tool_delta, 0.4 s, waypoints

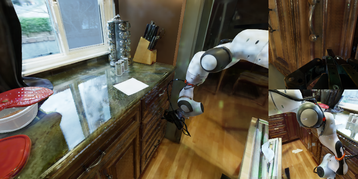R 248 745 835, -63 65 42, -54 -76 37, 0. Camera 338, 0 48 87, 100 0 0

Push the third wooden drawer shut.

R499501491497500499499
